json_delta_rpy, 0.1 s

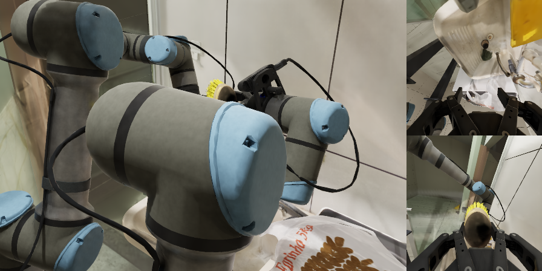R 500 137 715, -4 97 -24, 96 10 25, 60. L 544 323 486, -10 -55 -83, 99 -11 -4, 84. Camera -40 -605 1163, 47 72 -51, 84 -54 0

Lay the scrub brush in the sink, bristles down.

{"right": {"grip": 0.49}, "left": {"position": {"x": 12.1, "y": 18.3, "z": -8.3}, "rotation": {"roll": 4.7, "pitch": -0.5, "yaw": 2.7}}}
